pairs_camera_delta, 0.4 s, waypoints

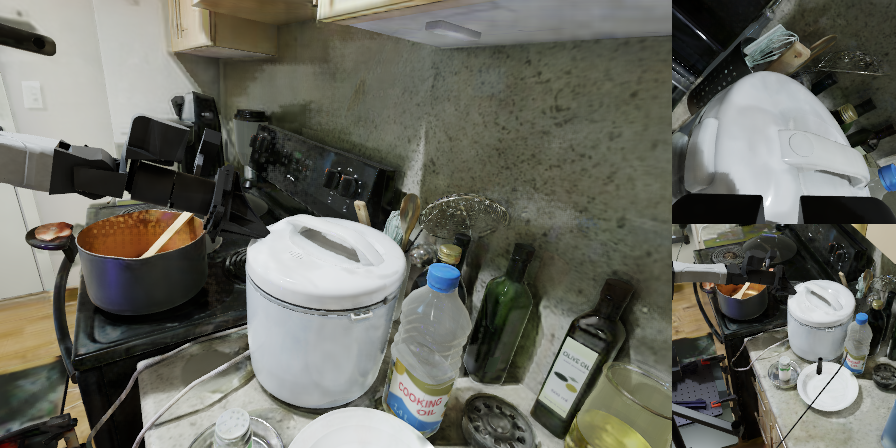R -118 19 528, 86 22 46, 51 -43 -74, 0. Camera 433, 10 -92 -38

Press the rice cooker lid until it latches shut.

position x=-2 y=+2 z=-4 rotation rx=+0.6 ry=+0.9 rz=+1.8
